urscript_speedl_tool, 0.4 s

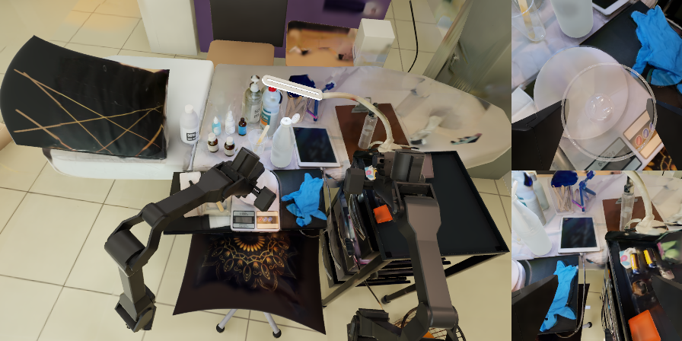R 335 696 460, 4 65 76, 100 1 -6, 86. L 22 849 514, 40 79 46, 75 0 -66, 68. Camera 987, 2 83 56, 100 -3 0

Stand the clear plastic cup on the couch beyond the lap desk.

speedl(in_tool([0.000, 0.000, 0.000, 0.00, 0.00, 0.00]), a=5) # right
rq_move(0) # right
speedl(in_tool([0.074, -0.029, -0.090, 0.07, -0.01, -0.10]), a=5) # left
rq_move(59) # left
